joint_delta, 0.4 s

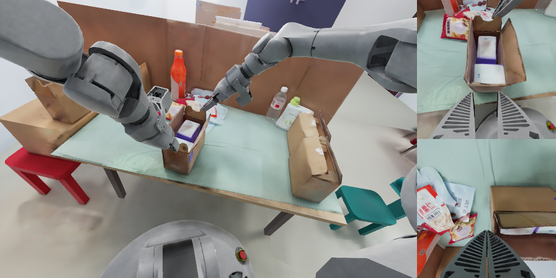R joints 57 -50 -119 -81 -110 32 -40, 649 -154 181, 27 50 -82, -88 48 0, 0. L joints -79 40 132 -138 -148 11 46, 436 10 186, 41 -23 -88, -49 -87 0, 50. Base. Head -15 45. Camera 45 11 603, 68 -24 -69, -22 -97 12

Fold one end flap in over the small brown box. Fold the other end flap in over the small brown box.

R515471498432515521540500 L487445511528475477476501 B500500500 E500499
